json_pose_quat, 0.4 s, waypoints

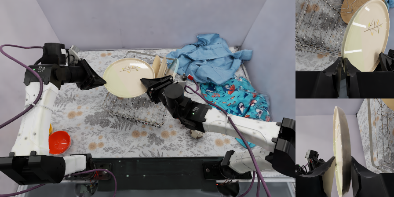R 288 43 280, 88 43 -19, -13 -16 -98, 27. L 291 215 289, 56 -47 -68, 20 -72 67, 6. Camera -128 22 849, 52 2 -86, 0 -100 -2
{"right": {"position": [0.288, 0.043, 0.280], "rotation": [0.526, -0.672, 0.379, -0.359], "gripper": 0.027}, "left": {"position": [0.291, 0.215, 0.289], "rotation": [0.318, 0.895, 0.200, 0.242], "gripper": 0.006}}

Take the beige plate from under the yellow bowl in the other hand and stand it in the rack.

{"right": {"position": [0.288, 0.044, 0.280], "rotation": [0.529, -0.670, 0.377, -0.359], "gripper": 0.000}, "left": {"position": [0.292, 0.217, 0.290], "rotation": [0.318, 0.894, 0.201, 0.242], "gripper": 0.000}}
